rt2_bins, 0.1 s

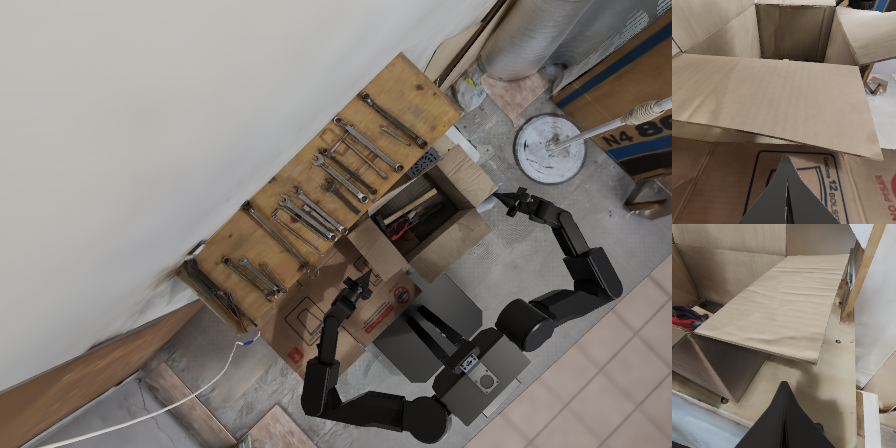R 282 -507 149, 88 32 -34, 34 -94 0, 0. L 405 17 142, 8 -93 -35, -100 -9 -1, 0. Camera 582 17 1472, 2 -3 -100, -70 -71 0

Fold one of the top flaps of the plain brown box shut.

0 137 130 134 132 120 126 255 127 122 132 127 128 128 255
